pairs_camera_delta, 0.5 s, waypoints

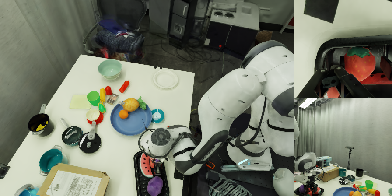R 46 336 922, 0 58 82, 6 81 -58, 62. Camera 975, 0 -58 -81

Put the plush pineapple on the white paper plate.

position x=-8 y=-62 z=-48 rotation rx=-0.1 ry=-0.2 rz=-0.7 grip=+26
